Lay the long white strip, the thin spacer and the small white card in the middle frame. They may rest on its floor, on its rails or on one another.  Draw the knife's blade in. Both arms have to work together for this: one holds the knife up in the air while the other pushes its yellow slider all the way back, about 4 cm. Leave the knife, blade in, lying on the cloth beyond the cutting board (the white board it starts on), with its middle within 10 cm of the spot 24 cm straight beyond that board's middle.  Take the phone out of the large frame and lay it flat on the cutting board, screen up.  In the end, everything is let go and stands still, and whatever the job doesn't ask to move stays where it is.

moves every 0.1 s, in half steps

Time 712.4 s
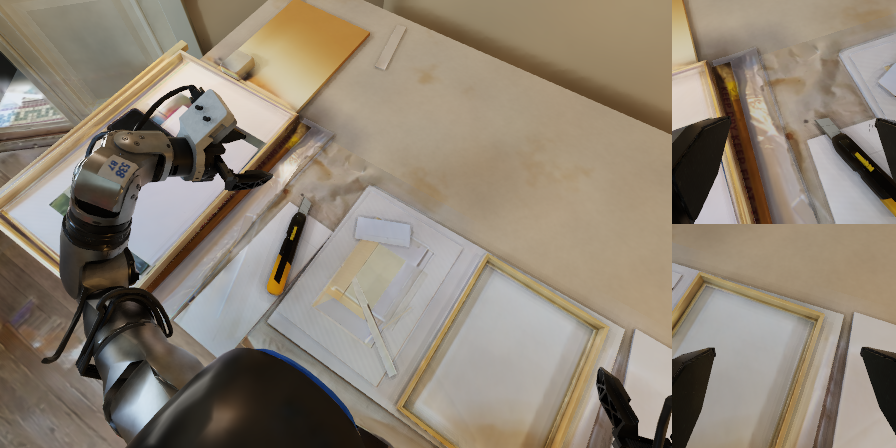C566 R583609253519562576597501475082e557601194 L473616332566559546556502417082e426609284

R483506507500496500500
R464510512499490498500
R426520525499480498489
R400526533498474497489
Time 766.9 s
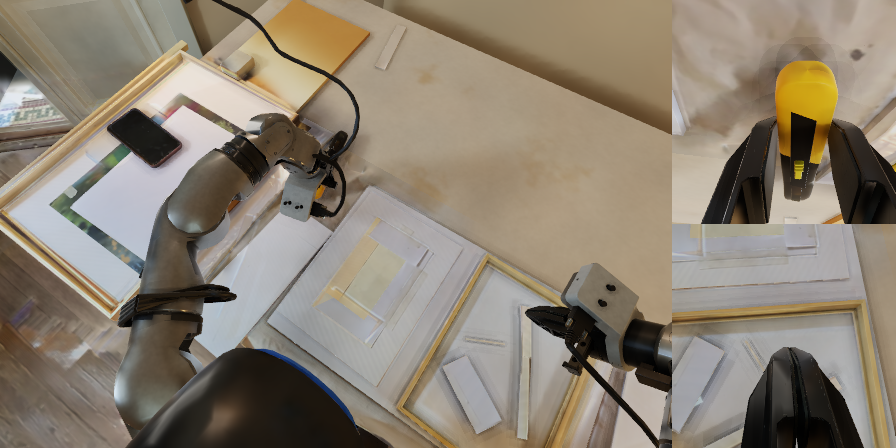C566 R562619272449575542564502576000e559585217 L495650341515595528408502540026e461596297

L489510495497500507490
L495506496
hold
hold
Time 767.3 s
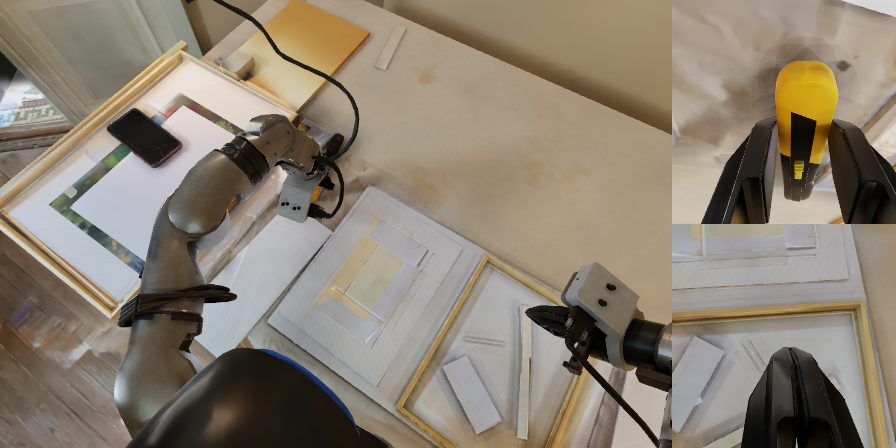C566 R562619272449575542564502577000e558585217 L493651341512596527408500540026e461596297

hold
hold
hold
hold
hold
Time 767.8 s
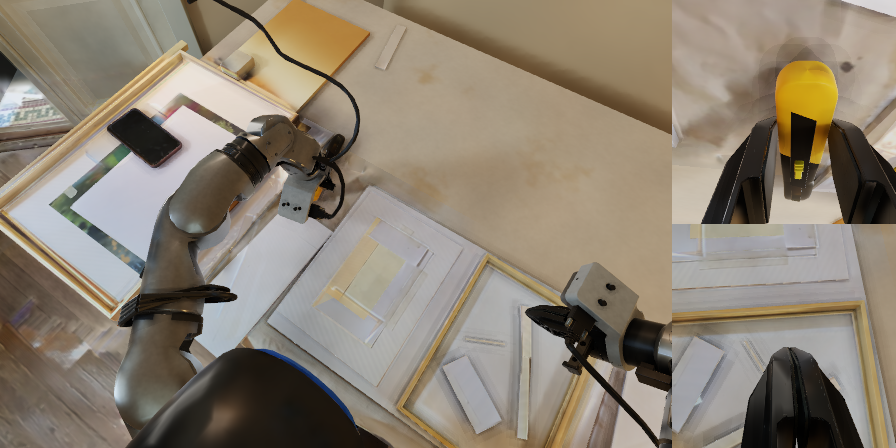C566 R562619272449575542564502577000e558585217 L493651340512596527408500540026e461596297

L500500500500500500518
L500500500500500500518
L500498500500500500514
hold
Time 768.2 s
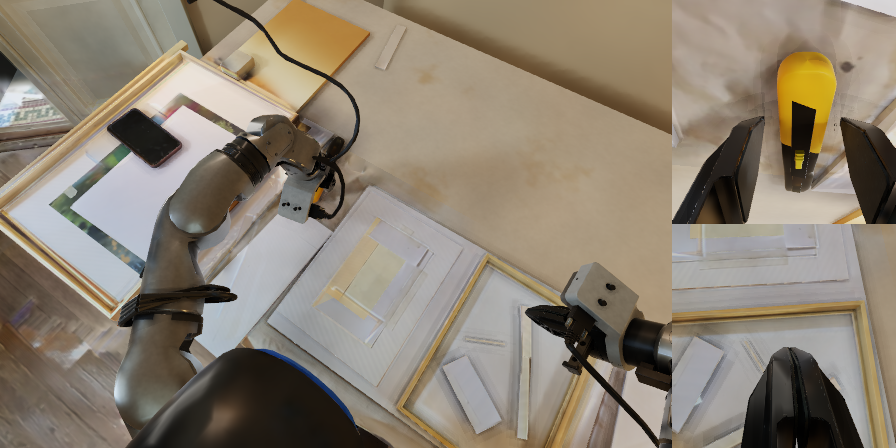C566 R562619272449575542564502577000e558585217 L493651340512596527408500540043e461596297

hold
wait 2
L500480500
L500460500
L488454496492476498500
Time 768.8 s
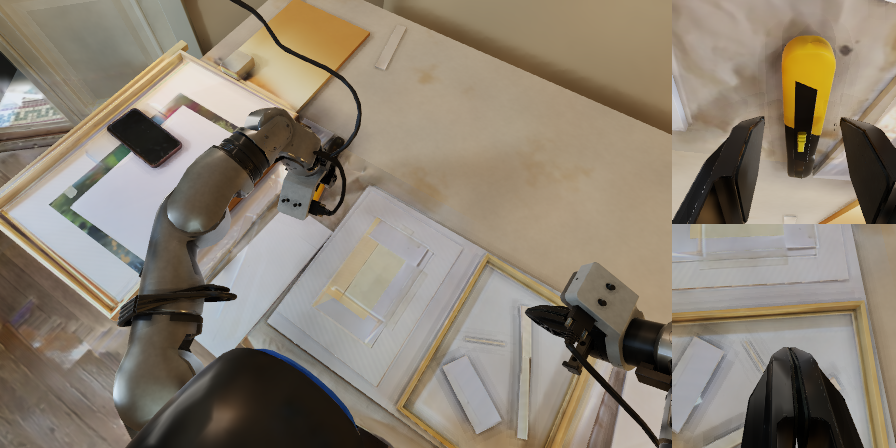C566 R562619272449575542564502577000e558585217 L493647341511596527408500538043e461595297

L476462492484454498500
L473474489477434494505
L472482490476426489505
L467492491475420488506
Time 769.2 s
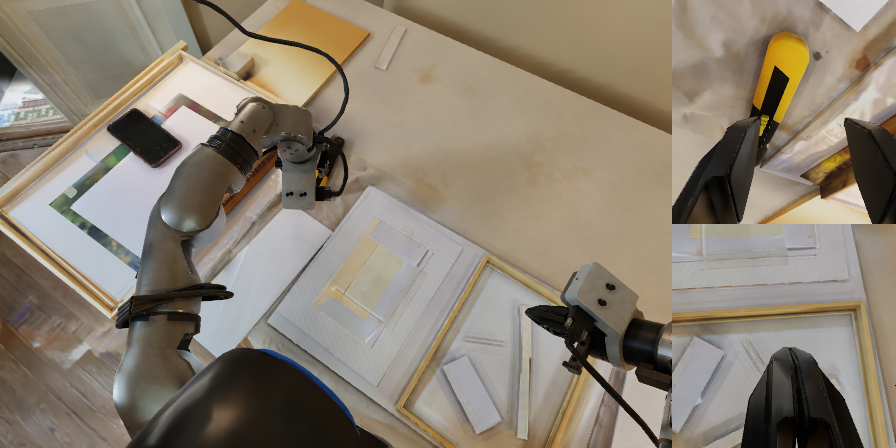C566 R562619272449575542564502577000e558585217 L487642340504598520400504501048e459594297

L467492491477420487500
L471494493480420484505
L469494497483420482500
L467494500485420481505
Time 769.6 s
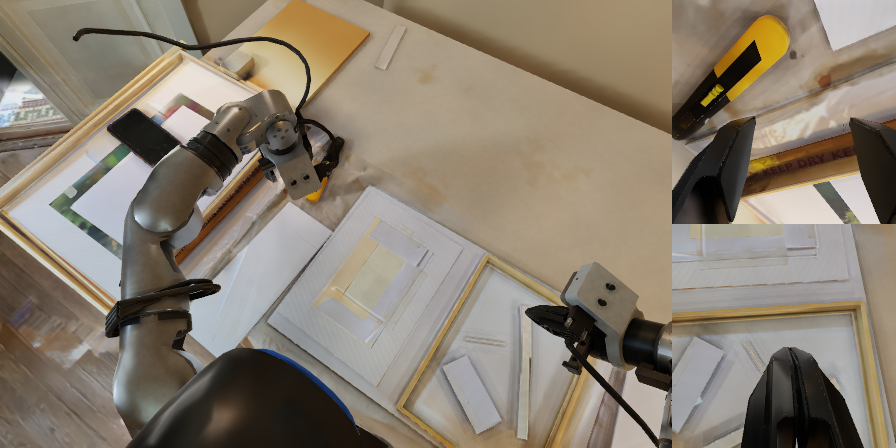C566 R562619272449575542564502577000e558585217 L480641339505599511412510453054e452594296

L466494503487420480500
L464494507489420481505
L462496511492418481500
L461496514494418480505
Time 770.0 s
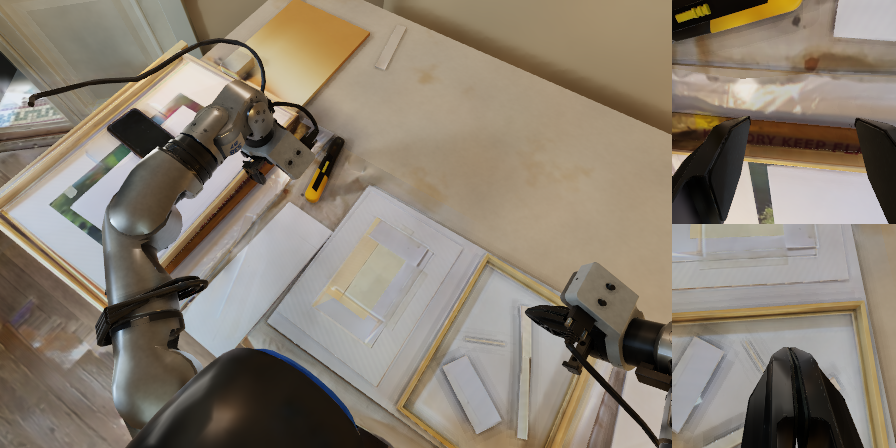C566 R562619272449575542564502577000e558585217 L474640340510599509441514421059e447594295

L459496518497418481500
L456494520499418481505
L454494521502418482500
L451496523502418482506
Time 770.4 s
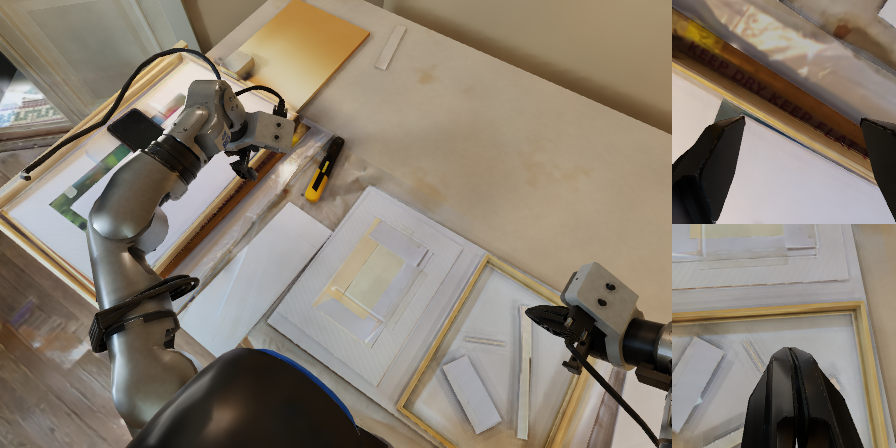C566 R562619272449575541564502577000e558585217 L466639343515598516488518402065e443593294

L449496524503418483500
L446496527505418482505
L441496527508416483500
L440498525509416484505
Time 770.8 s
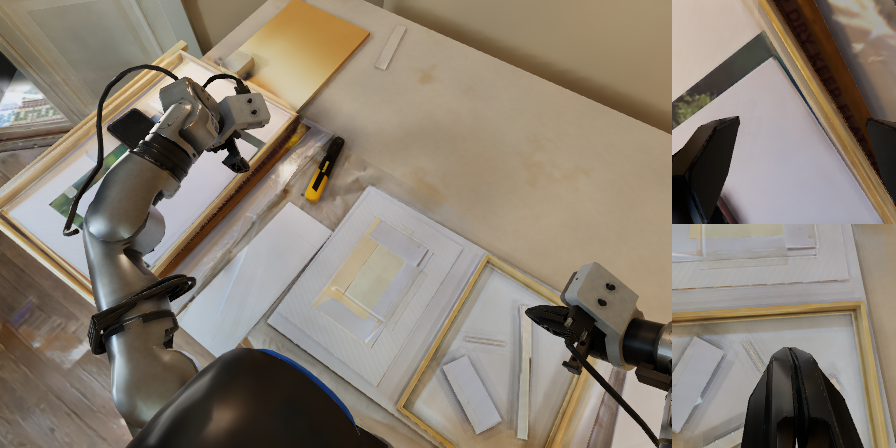C566 R562619272449575541564502577000e558585217 L456638349515595528543520412073e442594294

L439498524509416484500
L437498525512418485506
L441500523512418485500
L440500521514420486500
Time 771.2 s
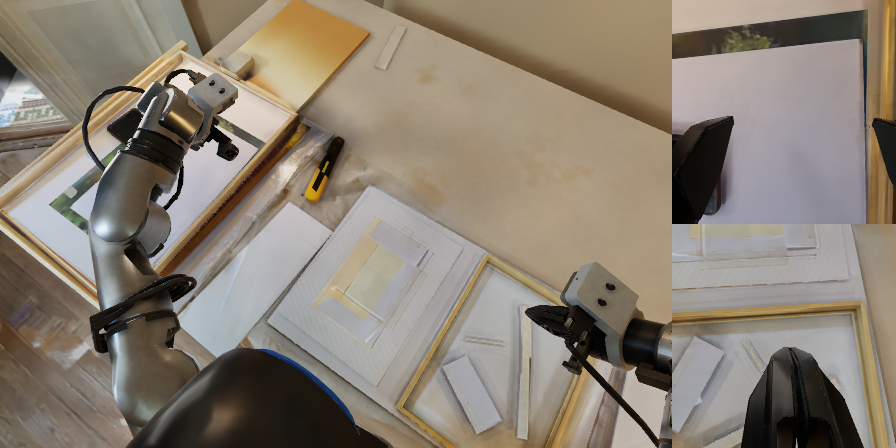C566 R562619272449575541564502577000e558585217 L448638353508591540577520440079e443594294

L437500518516418487500
L438502515517420489500
L441502513519422489500
L442502510522424490500
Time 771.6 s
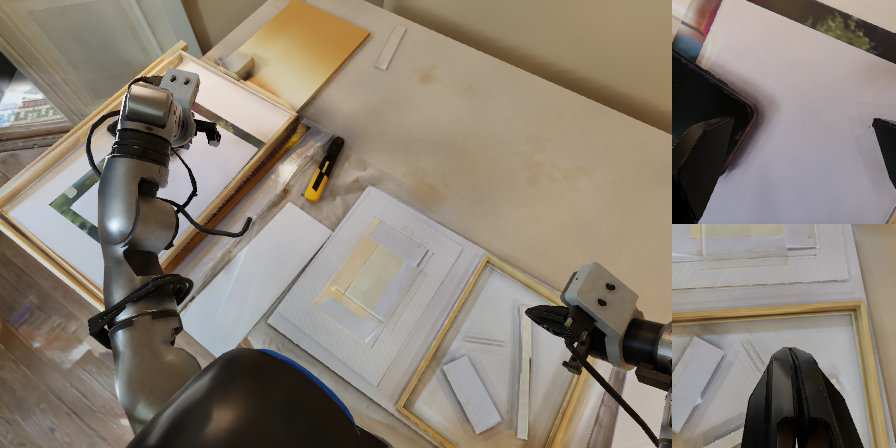C566 R562619272449575541564502577000e558585217 L436638356490586550597519487079e443595295

L446498509527424490500
L448488508532424493500
L453480512537426495500
L454474511542426498500
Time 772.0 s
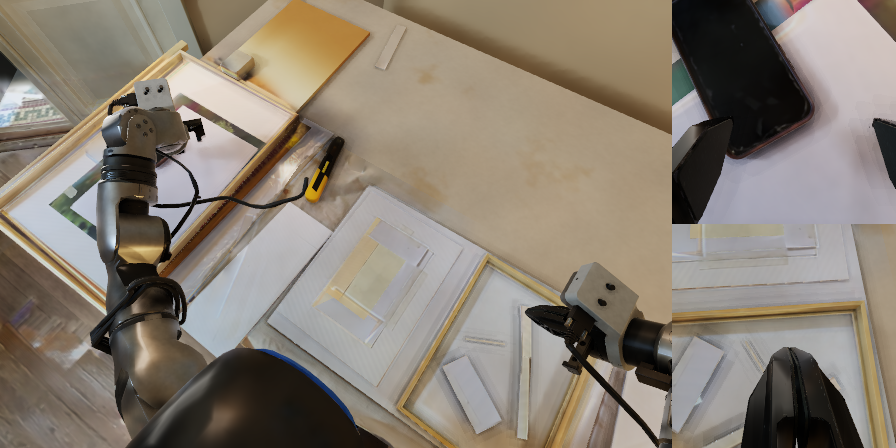C566 R562619272449575541564502577000e558585217 L424641357464577552590515540079e438605292

L453474509543428503500
L455474504539434508500e509548496
L455476501533442509500e517536501
L456478498525456512500
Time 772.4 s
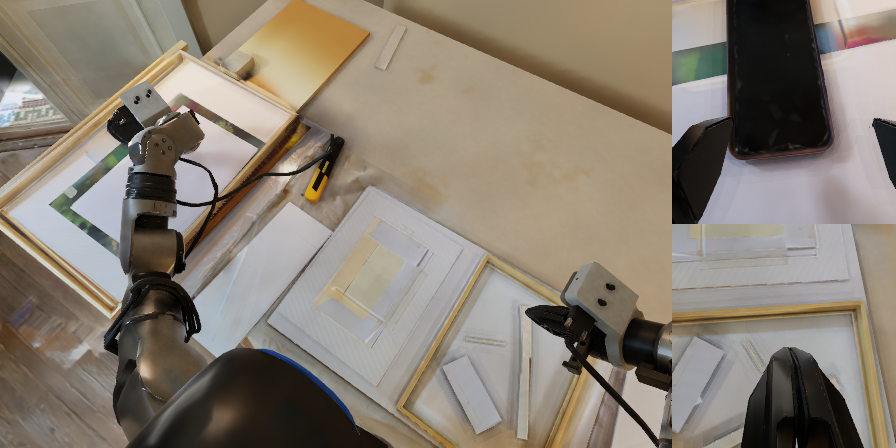C566 R562619272449575541564502577000e558585217 L419640357444567549569506572079e439613292

L456476495519466514500
L473484496512480511500
L483488499506490508500
L488488501503496508500
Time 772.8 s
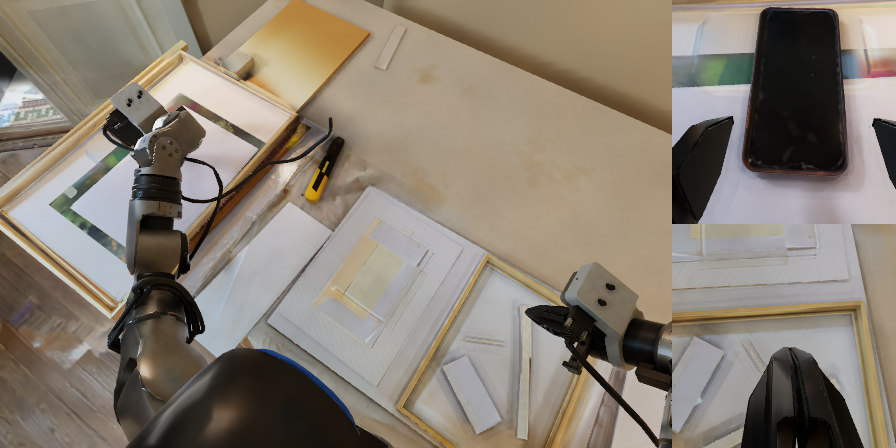C566 R562619272449575541564502577000e558585217 L416639357437563545560503580079e440614292

L490488499503500508500
L490486499503500508500
L492486503504500507500
L494488502
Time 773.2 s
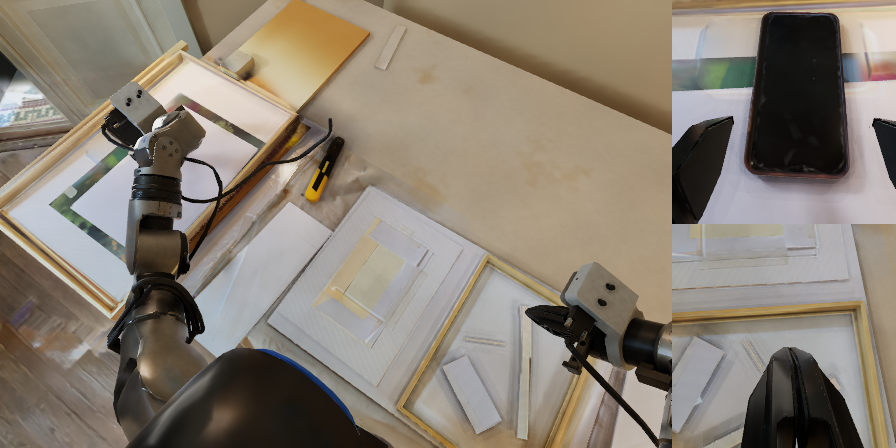C566 R562619272449575541564502577000e558585217 L415638357436562545560504580079e440614292

L493492500
L497494499
L497496499
hold
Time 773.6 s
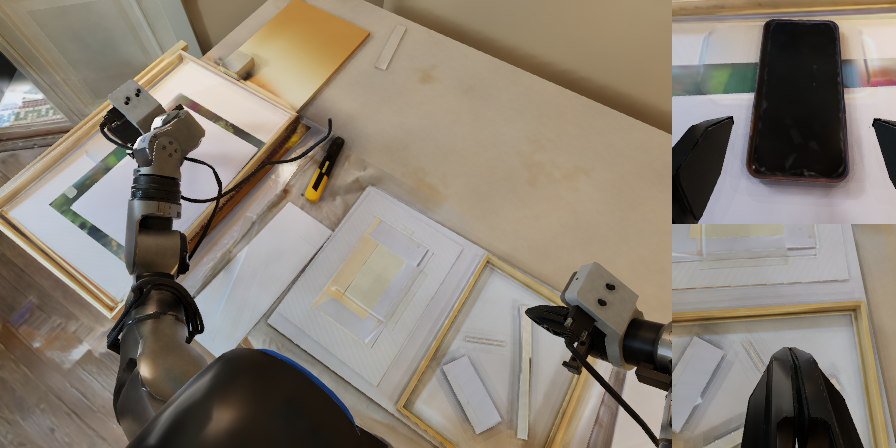C566 R562619272449575541564502577000e558585217 L415637357435561546560504580079e440614292

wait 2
L499506498
L500512500500502500500
L503514501
L506516501
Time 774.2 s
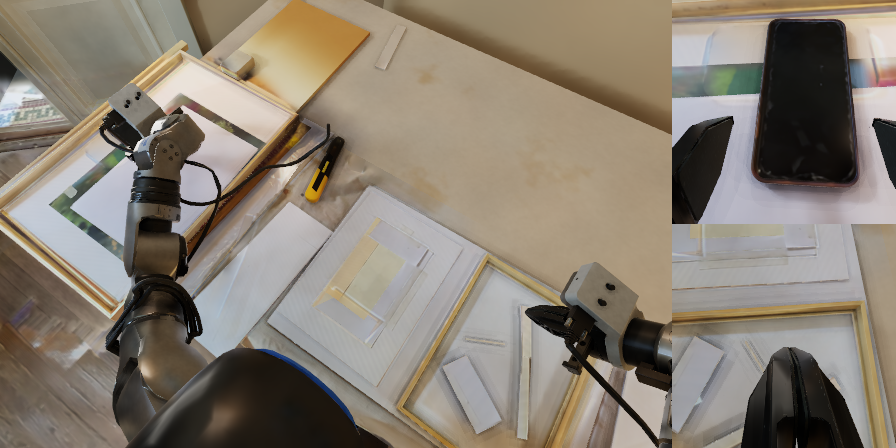C566 R562619272449575541564502577000e558585217 L414638356434560546560505580079e439615291

L507518500501504497500
L508518502
L510518501
L510520501501504494500
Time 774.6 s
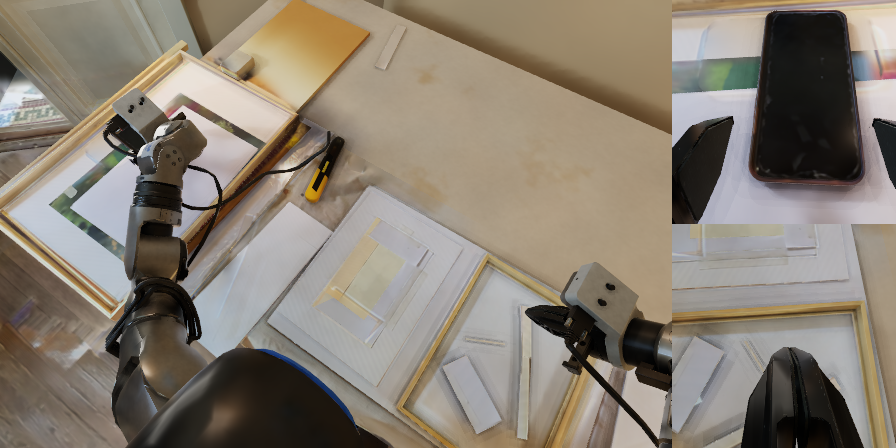C566 R562619272449575541564502577000e558585217 L414641356434559547561506579079e439617291

L508518502
L508516502
L508518502
L507520500
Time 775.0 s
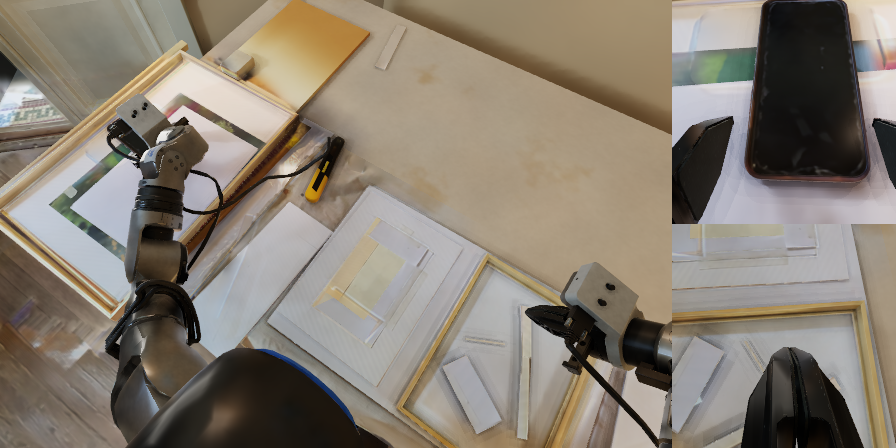C566 R562619272449575541564502577000e558585217 L415643356435560548562505578079e439618290

L506520501
L504520499
L503520501
L503520501
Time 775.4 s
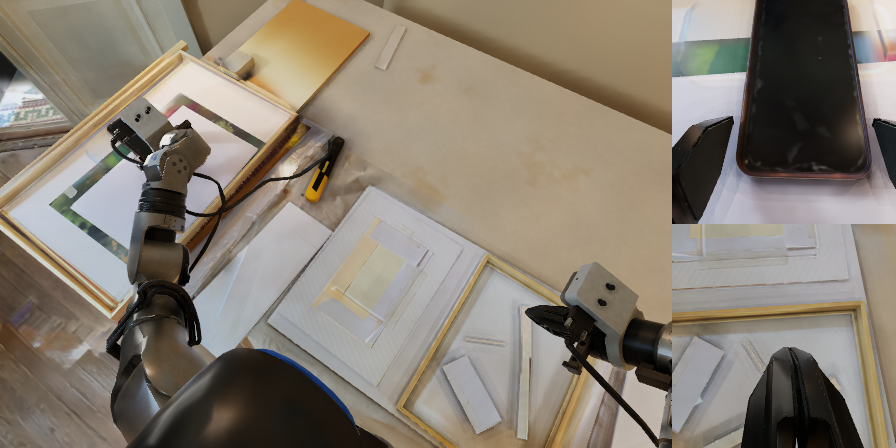C566 R562619272449575541564502577000e558585217 L415646357436560548562504578079e439619290

L502522499
L503520498
L503522498
L504522499
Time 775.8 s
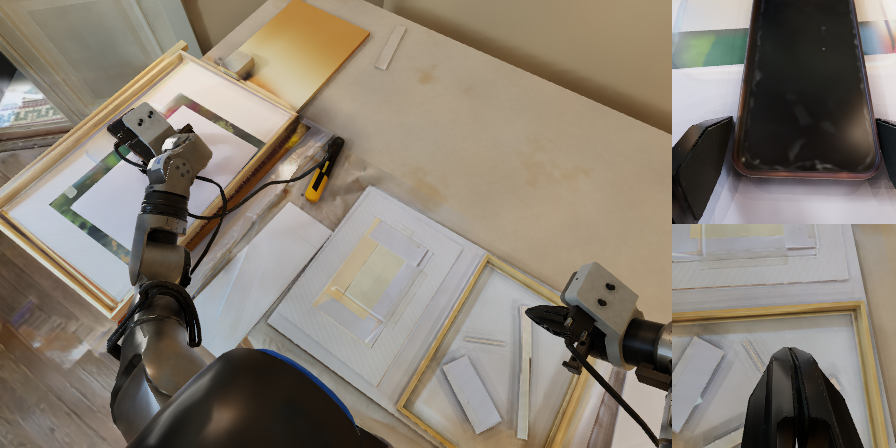C566 R562619272449575541564502577000e558585217 L415648357436560548562504578079e439620289

L503520501
L506526498
L500500500500500500500
L500500500
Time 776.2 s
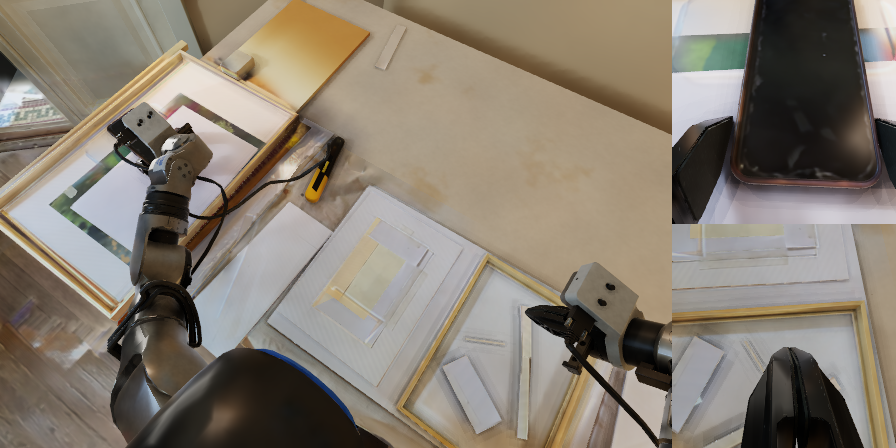C566 R562619272449575541564502577000e558585217 L414648357435558549562503579079e439620289

hold
hold
hold
L502500499
L502500499500500500460
